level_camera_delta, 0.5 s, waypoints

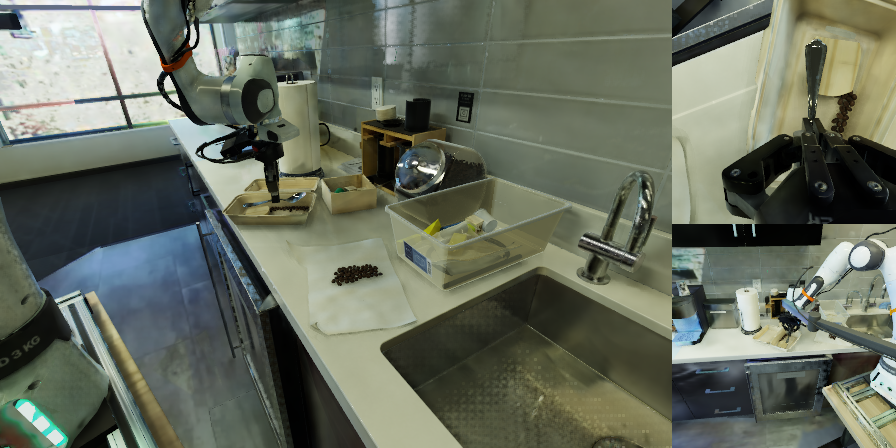R -180 351 846, 0 100 7, -14 -7 99, 7. Camera 418, -2 46 89, 100 5 0

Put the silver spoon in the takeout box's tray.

R490502495500501502493
